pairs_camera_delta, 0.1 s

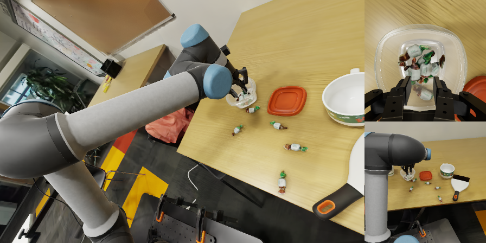R 218 -115 683, 66 45 60, 75 -40 -53, 30. Camera 585, -67 -44 -60

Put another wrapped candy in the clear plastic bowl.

position x=-10 y=-2 z=-15 rotation rx=+0.3 ry=+0.1 rz=-0.4 grip=+8
